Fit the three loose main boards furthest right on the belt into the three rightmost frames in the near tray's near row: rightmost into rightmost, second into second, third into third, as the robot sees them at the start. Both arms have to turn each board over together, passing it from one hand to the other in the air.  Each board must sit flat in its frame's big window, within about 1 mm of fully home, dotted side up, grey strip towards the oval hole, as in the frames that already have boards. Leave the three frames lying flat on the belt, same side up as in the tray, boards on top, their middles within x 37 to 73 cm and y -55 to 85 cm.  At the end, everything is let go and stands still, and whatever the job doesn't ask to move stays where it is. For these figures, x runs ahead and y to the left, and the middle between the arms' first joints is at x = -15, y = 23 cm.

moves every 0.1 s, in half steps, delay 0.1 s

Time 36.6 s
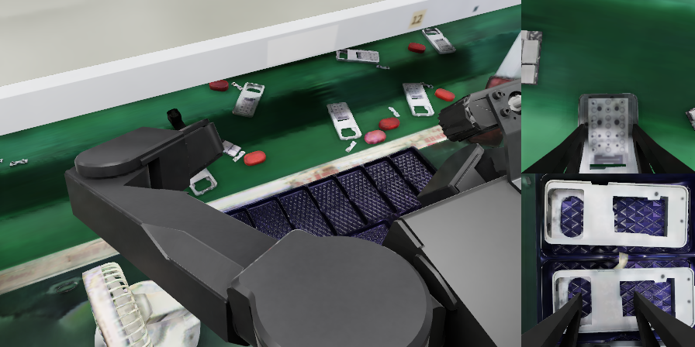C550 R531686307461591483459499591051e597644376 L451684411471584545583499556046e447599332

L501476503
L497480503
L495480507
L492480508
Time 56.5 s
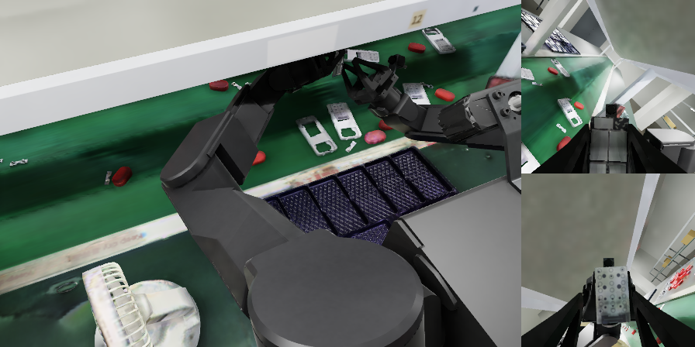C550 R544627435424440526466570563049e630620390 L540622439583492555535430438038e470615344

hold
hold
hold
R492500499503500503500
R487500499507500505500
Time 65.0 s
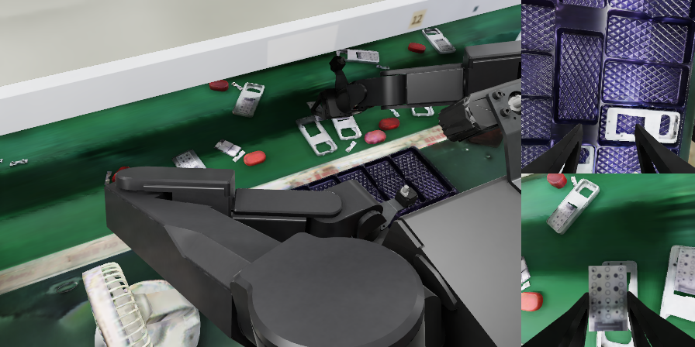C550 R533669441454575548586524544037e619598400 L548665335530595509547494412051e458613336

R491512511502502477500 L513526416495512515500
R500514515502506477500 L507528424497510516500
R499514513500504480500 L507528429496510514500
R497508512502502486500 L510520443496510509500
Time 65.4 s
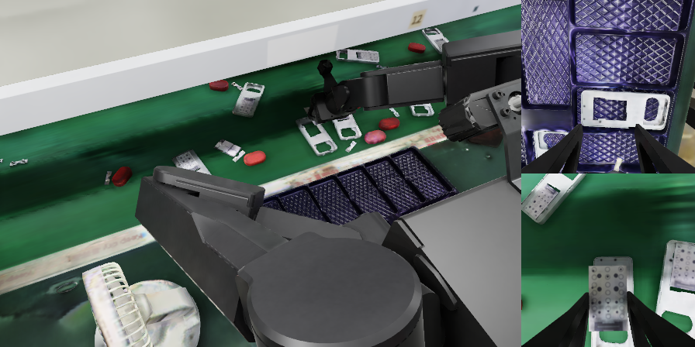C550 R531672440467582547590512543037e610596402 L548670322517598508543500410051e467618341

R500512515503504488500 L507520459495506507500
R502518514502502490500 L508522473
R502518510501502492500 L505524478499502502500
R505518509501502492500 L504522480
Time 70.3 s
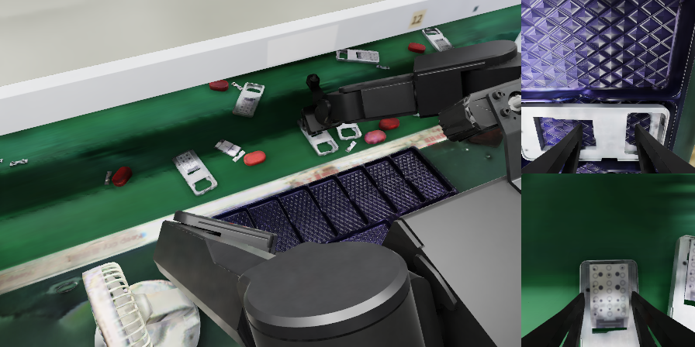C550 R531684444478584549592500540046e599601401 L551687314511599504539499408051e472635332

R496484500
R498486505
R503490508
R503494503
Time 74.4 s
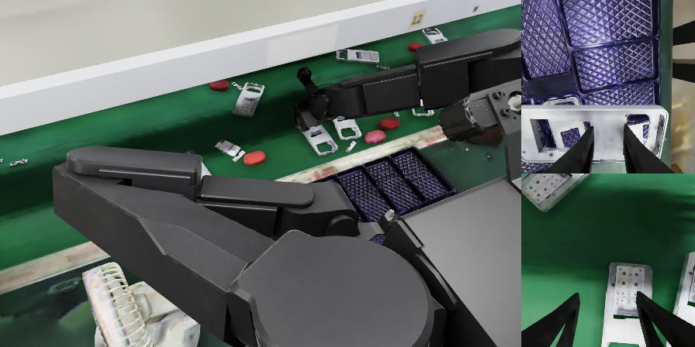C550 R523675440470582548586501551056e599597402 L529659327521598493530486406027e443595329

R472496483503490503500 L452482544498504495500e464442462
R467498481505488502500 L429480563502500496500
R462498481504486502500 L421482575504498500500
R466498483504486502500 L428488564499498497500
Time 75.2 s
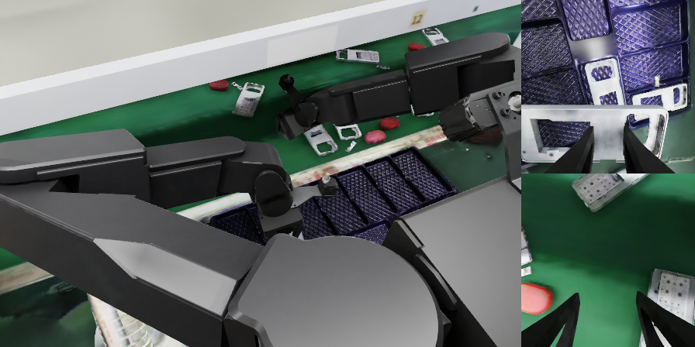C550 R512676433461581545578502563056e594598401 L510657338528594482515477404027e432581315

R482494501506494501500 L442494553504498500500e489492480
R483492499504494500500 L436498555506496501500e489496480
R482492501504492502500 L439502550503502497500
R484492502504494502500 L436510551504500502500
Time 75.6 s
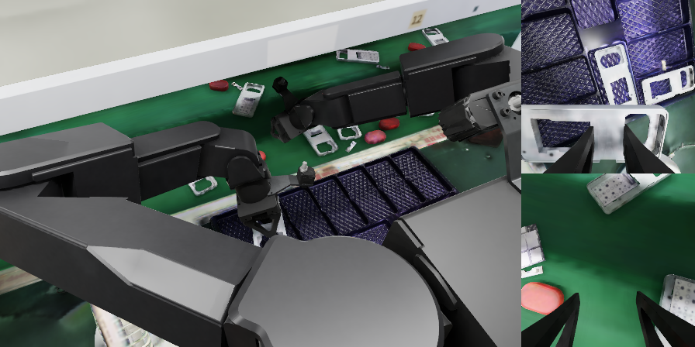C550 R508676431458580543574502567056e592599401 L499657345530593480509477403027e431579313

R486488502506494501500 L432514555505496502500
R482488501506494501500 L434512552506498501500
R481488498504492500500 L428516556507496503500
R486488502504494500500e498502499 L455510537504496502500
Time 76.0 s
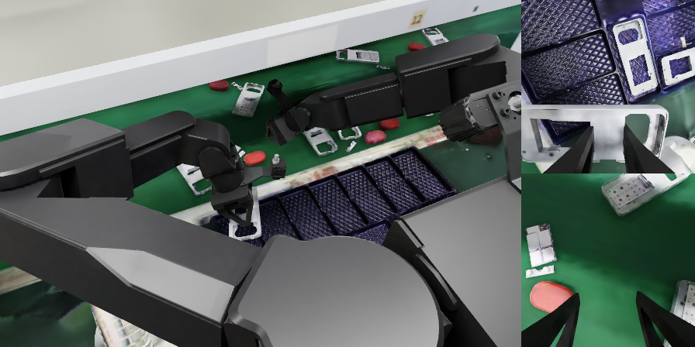C550 R504676428455579542571502571056e590599400 L487660354529594482508479402027e431580313

R490486507506496501500e500502500 L458510536505492504500
R488488501503498503500 L451512542505494502500
R485490495503494503500 L436518551507492503500
R486490498504496502500 L456512540505492504500e502518501
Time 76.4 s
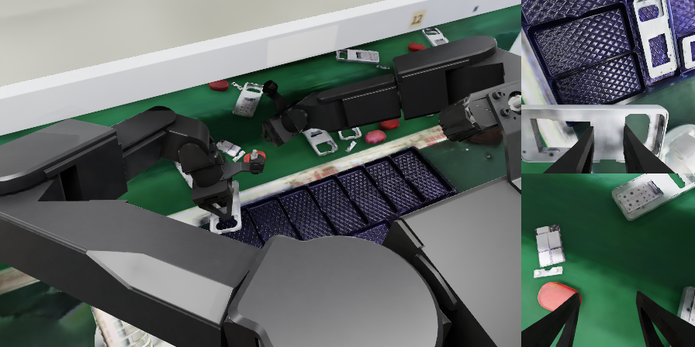C550 R502675428454578542568501573056e589599400 L477664360527595486511482402027e431581313

R487490499504496502500 L465506539505490504500
R485490495505494502500 L465508546508490501500
R485488495505494502500 L445512556508488506500
R489492495504494502500 L462506538505490504500
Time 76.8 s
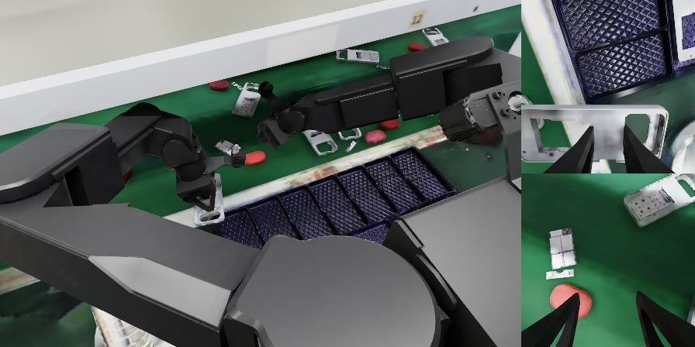C550 R499674426451577541566501575056e588600400 L468666366526596490518485403027e431584313

R487492494504494502500 L463506540506486507500
R485492494504494500500 L458508547508486508500
R481492487506492501500 L445512556508482508500
R487492494504494502500 L465504539505486504500
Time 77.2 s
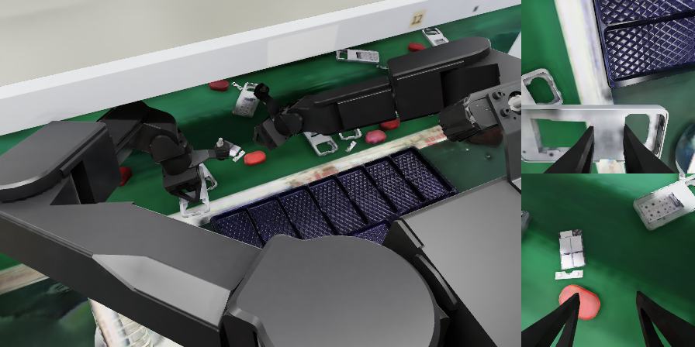C550 R496674424449576541563500578056e586600399 L460669374522598495527489404027e432585315

R490492498504494502500 L463506539506486507500
R500500500500500500500 L500500500500500500500
R500500500 L500500500
L507496499
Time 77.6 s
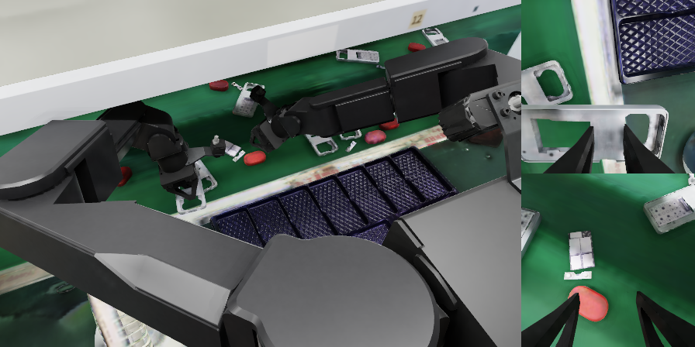C550 R495674422448576539561501579056e585600399 L460669374521598496527490404027e433586316

R498494504 L507496499
R499494506 L507496499
R501494507 L504496502
R501494507 L502496501
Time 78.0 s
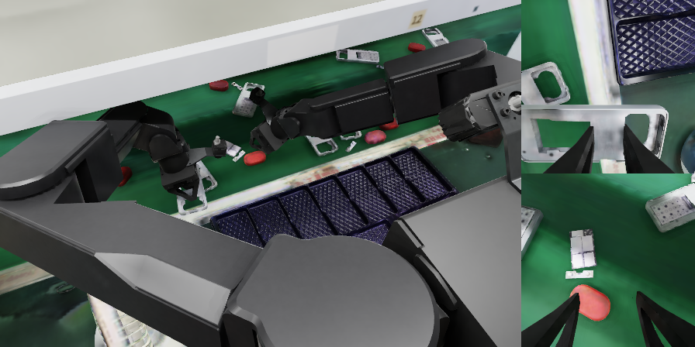C550 R495675422448576539561501579056e585600399 L460669374521598495527489404027e433587315

R501494507 L502496501e494526484
R499494506 L502496501e492554473
R502496505 L510498507505496493500e495548476
R501498503 L498498504
L489494500
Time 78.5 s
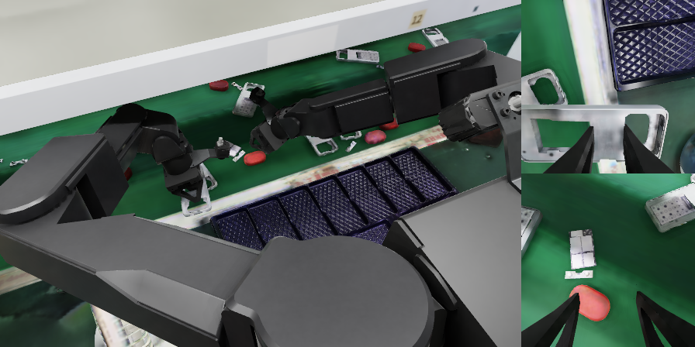C550 R495675422448576539561501579056e585600399 L462670373523597495527489404027e432592313

L488494501
L494494504
hold
L502504496
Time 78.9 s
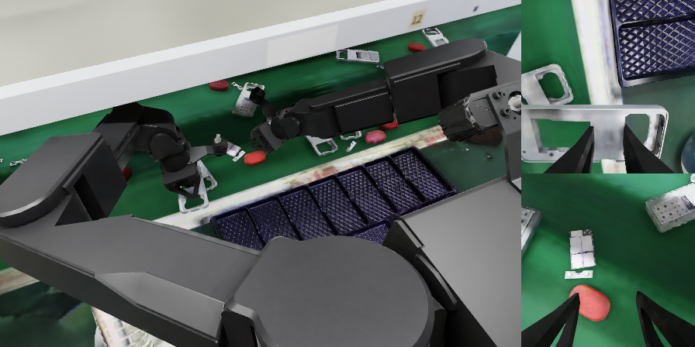C550 R495675422448576539561501579056e585600399 L461668374521598497528491404027e432592312

L502506495
L500506496
hold
hold
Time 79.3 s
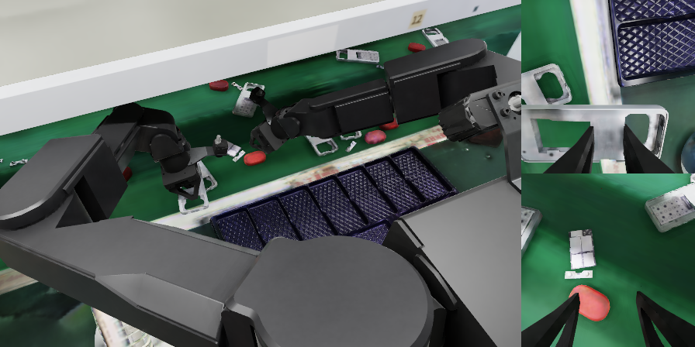C550 R495675422448576539561501579056e585600399 L461669374521598497527491404027e432593312

hold
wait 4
R494498499501496503500 L479506517501492503500
R487498499501492503500 L456512535504482506500
R486498498504492502500 L445520550506474507500
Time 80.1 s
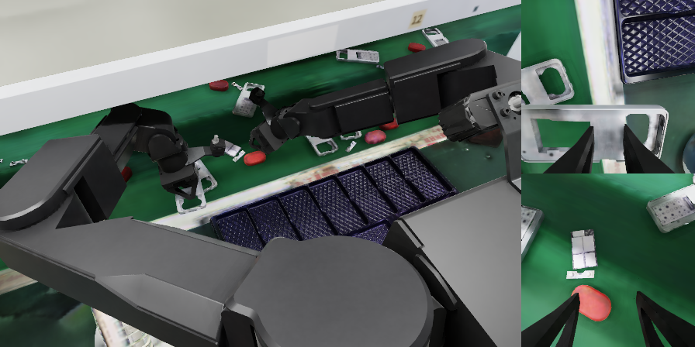C550 R494675421446576537559502581056e585600399 L455670376518598498533492406027e432594313

R487498499505496502500 L456526555507474505500
R484496491505494502500 L470524548505478504500
R480496485506492501500 L465520546506478507500
R479496484506490501500 L454518550507474510500
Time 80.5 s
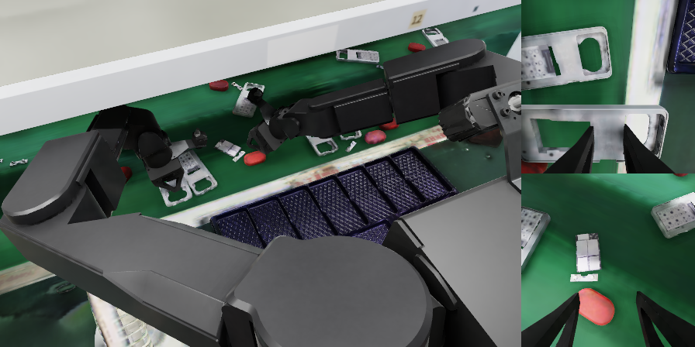C550 R492674421445574538558501582056e584600399 L446674385513599505548499412027e435596316

R479498484504490500500 L465514539505478504500
R480500491506492501500 L483530523501490503500
R480502500506494501500 L494540515501494503500
R483506504504496500500 L502542510
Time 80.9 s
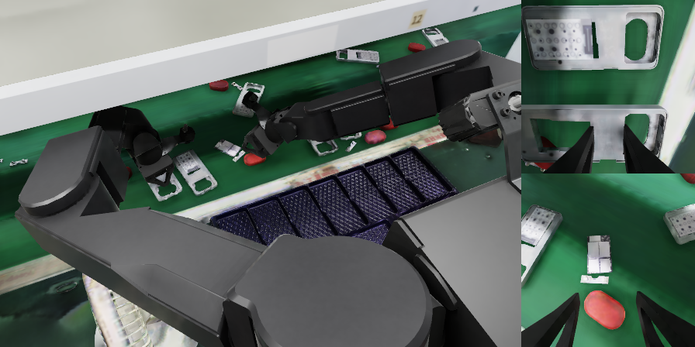C550 R489674419442573537554500584056e582600398 L440679390509599509557503418027e437597320

R486506502 L505536509
R488504501 L502522510
R486508502504496502500 L504516506
R485510504 L504516502
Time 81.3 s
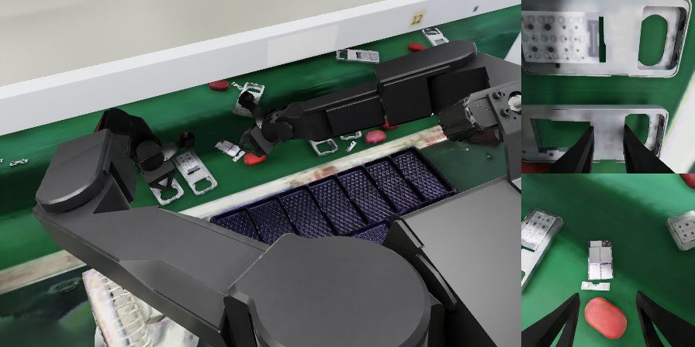C550 R487674420441572537553499585056e580601398 L440683391509599510558503419027e439600322

R489514506 L506520501
R491516500 L508516501
R490518498 L510512502
R490520498 L507512503
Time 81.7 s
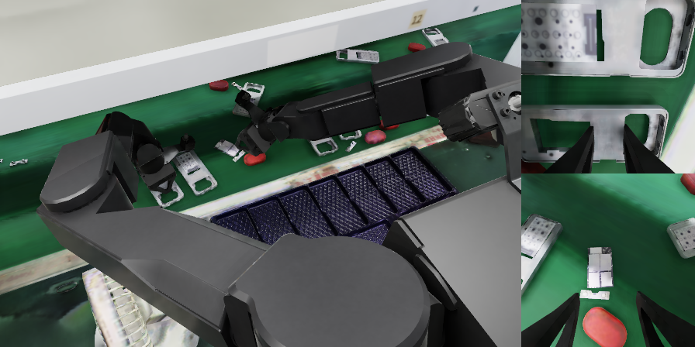C550 R485676422441572537553499585056e578601397 L440685391509599510558503419027e440600323

R489518500 L507512503
R493516497 L507510503
R497510497 L509506504
R498508495 L507504503
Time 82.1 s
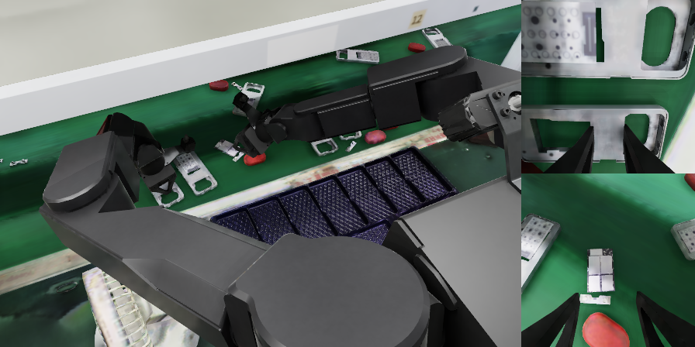C550 R484677422441572538553499585056e577602396 L440686391509599510558503419027e440601323

R498508495 L507504503
R498508495 L509504504
R498508495 L507504503
R498506495 L504502502
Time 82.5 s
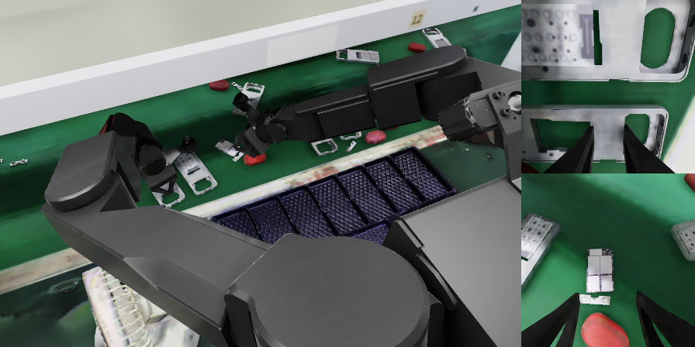C550 R484678422441572538553498585056e576602396 L441687391509599509557502418027e441601324

R497502497
hold
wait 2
R488514501501498498500
R479526502501496498500
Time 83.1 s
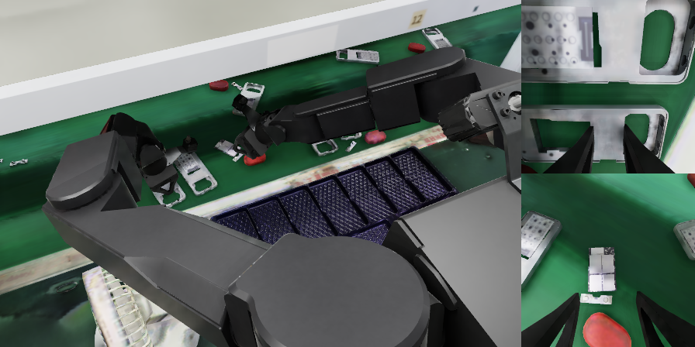C550 R483678422441572537551498586056e575603395 L441687391509599509557502418027e441601324

R484522502
R489518510
R489512519
R487510520
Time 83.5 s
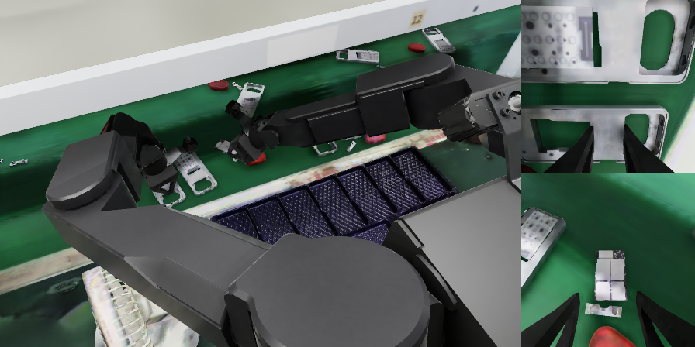C550 R479682422441572536550498587056e571605393 L441687391509599509557502418027e441601324

R493506512
R497510507
R499512506
R498516505
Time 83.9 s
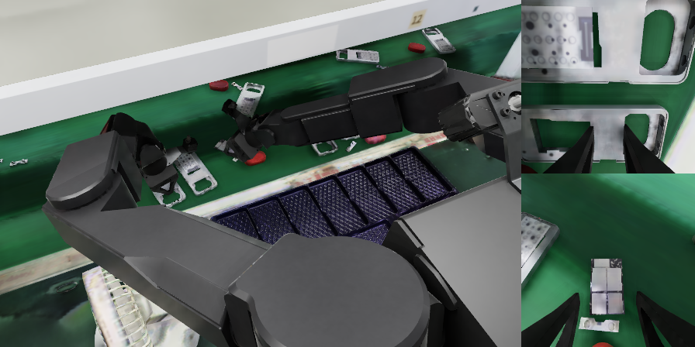C550 R477684424441572537551497586056e568606391 L441687391509599509557502418027e441601324

R497514503
R498510504
R501510503
R504508502
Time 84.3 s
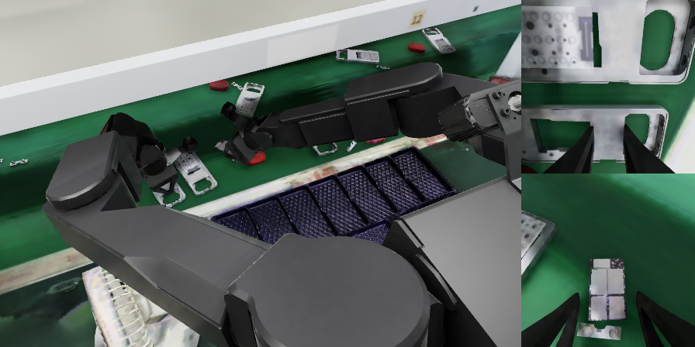C550 R477686424441572537551497586056e566607390 L441687391509599509557502418027e441601324

R502506501
hold
hold
hold
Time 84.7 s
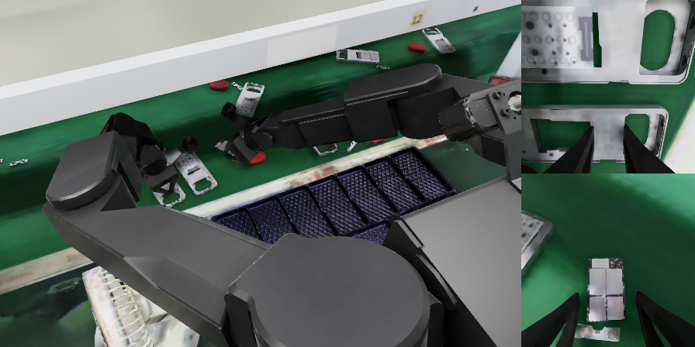C550 R477686424441572537551497586056e566608390 L441687391509599509557502418027e441601324

R503504499
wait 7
R501502498500500500495
R501502498500500500495
R501502498500500500491
R502502501500500500491
R503500503500500500491
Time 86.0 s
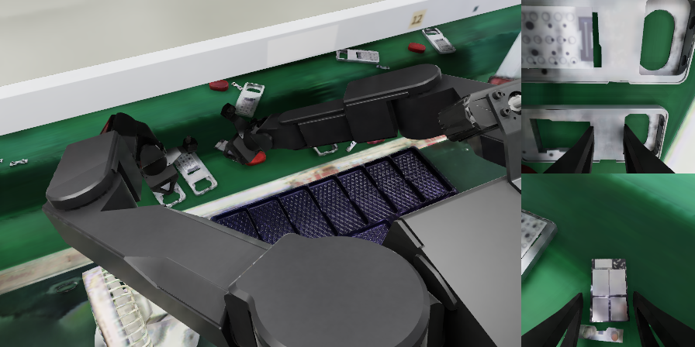C550 R476686423440571536550498587045e566608390 L441687391509599509557502418027e441601324

R505500504500502500491
R503500503501502498491
R503500503501500498491
R503500503500500500491
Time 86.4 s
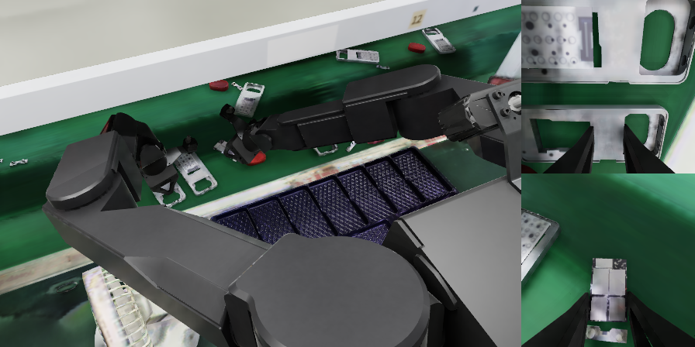C550 R476686423440571536550498587037e566608390 L441687391509599509557502418027e441601324

R504500506500500500495
R504500506500500500495
R506500507500502500495
R504500506500502500506
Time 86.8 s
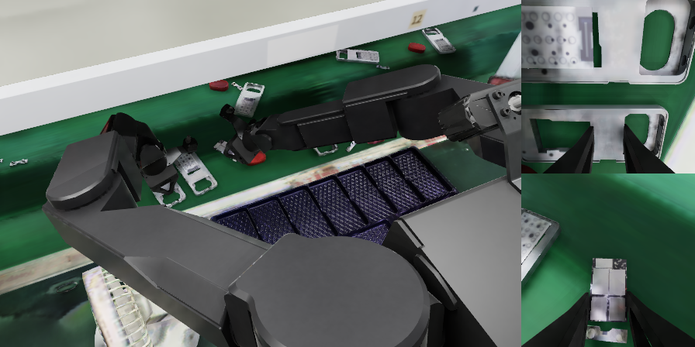C550 R476686423440571536550498587037e566608390 L441687391509599509557502418027e441601324

R503500503
R504500506
R504500506
R504500506
R504500506
R504500506
R499484508 L500500500500498500525
R493470512 L500500500500498500525
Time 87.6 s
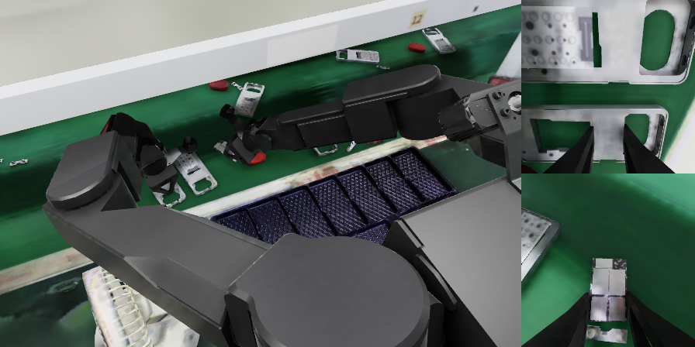C550 R476686423440571536549498587037e566607390 L441687391509599509558503418035e441601324

R492446509500498504500 L497494503501500498516
R493426506501498512500 L490486507
R495414502500494524500 L488468508
R487412490501488533500 L488452508
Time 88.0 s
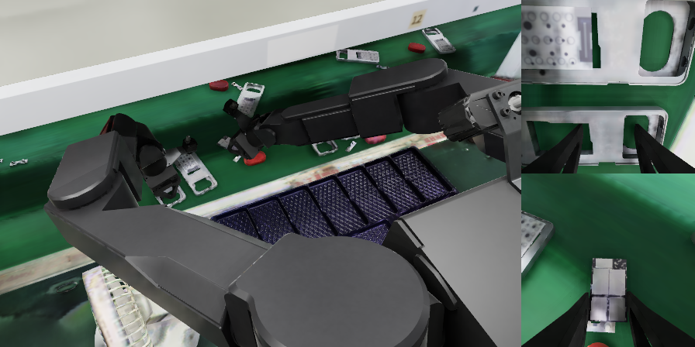C550 R478680426437569537550499587037e571606393 L440687390509599507558501418050e441600324

R489428480498486534500 L497432512508498492500
R492438479498486534500e557508514 L494420513513498486500
R494442484498488534500e552514510 L493434510517496477500
R497452481496490533500 L498452510517494470500
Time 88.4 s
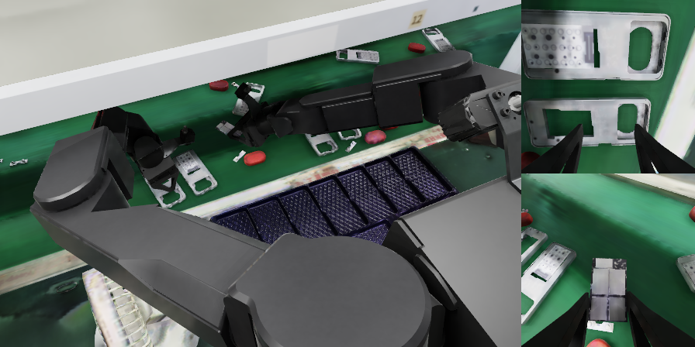C550 R479668425421552531542510590037e582605397 L442678391520597512558499418050e438598322

R501462478498490530500 L502470510516494468500
R498456479499488532500 L501478512517492466500
R498450484501488533500 L495484507515492472500
R502452490502490531500 L502490505516492470500
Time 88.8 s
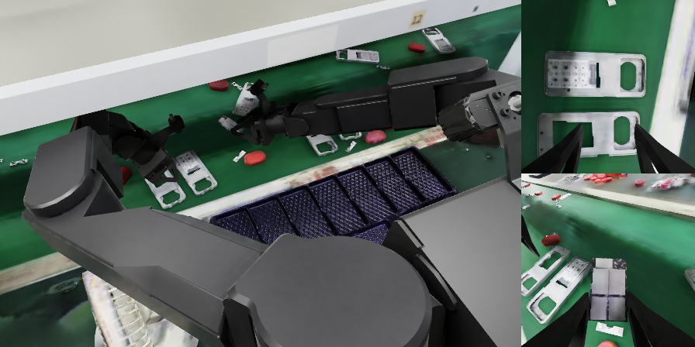C550 R481664422410535524532518593037e590608397 L446673393543587524558494419050e437598320

R503454488499490532500 L507492503514494469500
R503454488499490532500 L508490506513494471500
R505452493502492531500 L515482515516494470500
R509452500500494530500 L525476518516498470500
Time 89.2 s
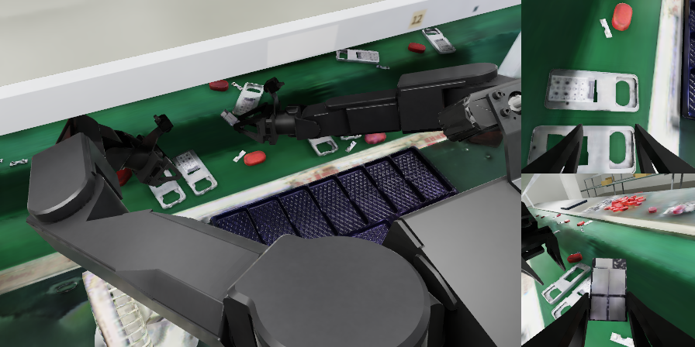C550 R482657418402515516519524595037e595611397 L449671394561571534558489419050e438600320

R510452502500494530500e519518495 L527472518516498470500
R510454502502494529500e516518494 L531464520518498469500
R510454502500494530500 L531460520517498470500
R510450502502492531500 L533458519516500470500e506494511
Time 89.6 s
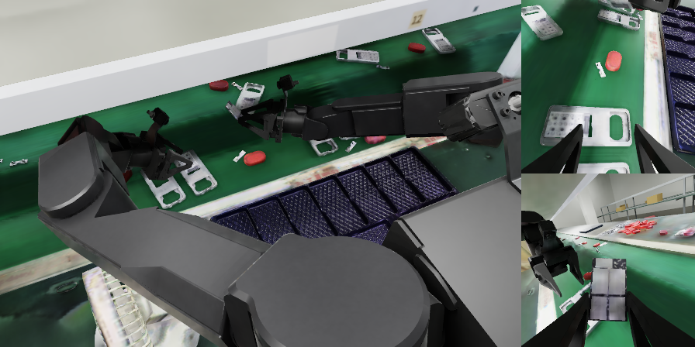C550 R485650416401494509507528596037e597614396 L456664398575551542555486418050e440601322

R508448506502494531500 L539452521517500470500e507490514
R509452504501494529500 L537454521515502476500
R507454499500494530500 L536434522519504471500
R503452497500492530500 L538428528521504472500
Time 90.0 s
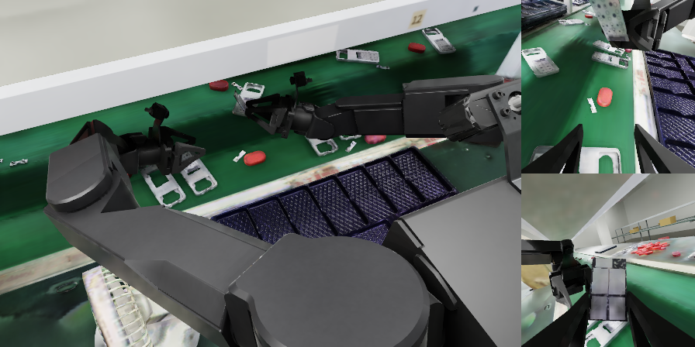C550 R489643416404474504496528596037e597615396 L464656401585526547552482416050e441601324

R502454496500492530500 L542424529521504472500
R496450494502492531500 L542422525520504469500
R496450489501490533500 L537424521519504467500
R497452492499492532500 L538426519520504465500
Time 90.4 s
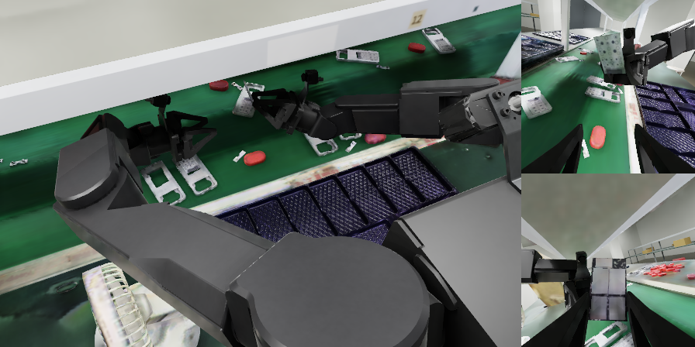C550 R492636415411454497483526595037e595616395 L472642405588500547546482413050e443602326

R497454497500492530500e470508493 L541432516518504469500
R499452493500490530500 L545434513516506468500e512492518
R498456499496494529500 L545438513514506469500e513490521
R493462495501494522500 L549460513506508485500
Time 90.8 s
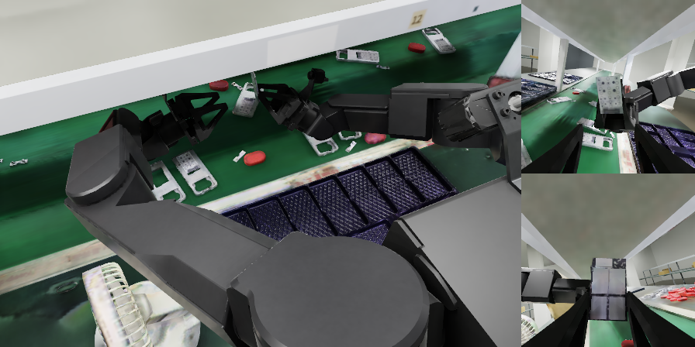C550 R495630414422438492473523593037e590618394 L480633407587476544539479410050e445603329

R491464496501496518500 L538442517512504483500
R491464496500496515500 L526454511509502489500
R492466494502496516500 L521460511508502492500
R491468496502496514500 L519468511507502494500e503480512
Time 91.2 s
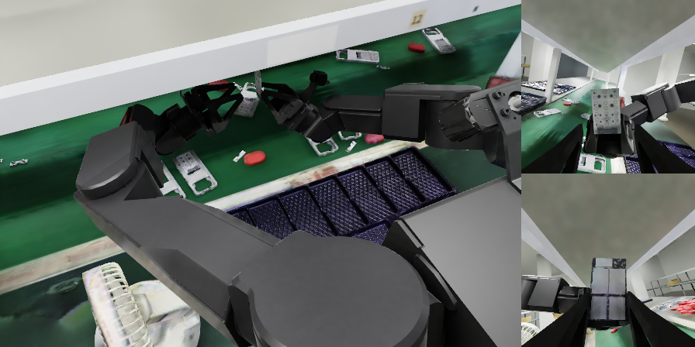C550 R496629414428431491469521593037e587618393 L486626410585467541536480409050e447603331

R486466496501496512500 L519470511506500496500e505478513
R488464497502496510500 L521476507
R488464497502496510500 L513474506504502500500
R488462497503498512500e488500497 L508474508
